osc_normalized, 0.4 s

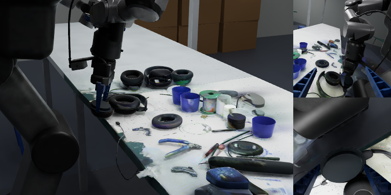R 173 -17 44, -16 0 -99, 48 88 -8, 85. L 271 183 252, 0 -100 0, -95 0 31, 94. Camera -140 -1176 513, 35 87 -35, 93 -37 0

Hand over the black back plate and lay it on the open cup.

[-0.003, -0.001, 0.002, 0.000, 0.000, 0.000, -0.46, 0.000, 0.000, 0.000, 0.000, 0.000, 0.000, -0.89]
